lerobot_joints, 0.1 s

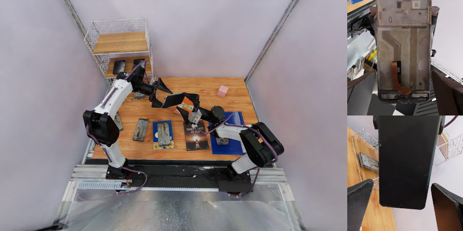R joints 30 91 35 72 -42 -48, 329 -18 264, 30 93 21, 42 -32 85, 84. L joints -14 106 102 -66 66 -49, 311 56 307, -9 -92 -37, 42 -37 83, 76. Camera -114 11 864, 51 2 -86, 2 -100 -1
{"right_j1.pos": 29.5, "right_j2.pos": 91.1, "right_j3.pos": 34.6, "right_j4.pos": 72.1, "right_j5.pos": -41.5, "right_j6.pos": -48.4, "right_grip.pos": 100, "left_j1.pos": -14.1, "left_j2.pos": 105.8, "left_j3.pos": 101.7, "left_j4.pos": -65.8, "left_j5.pos": 66.3, "left_j6.pos": -48.6, "left_grip.pos": 90}

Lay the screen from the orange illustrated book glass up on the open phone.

{"right_j1.pos": 29.6, "right_j2.pos": 92.6, "right_j3.pos": 34.5, "right_j4.pos": 74.5, "right_j5.pos": -39.3, "right_j6.pos": -48.6, "right_grip.pos": 100, "left_j1.pos": -14.6, "left_j2.pos": 105.9, "left_j3.pos": 101.8, "left_j4.pos": -65.9, "left_j5.pos": 66.6, "left_j6.pos": -48.4, "left_grip.pos": 73}
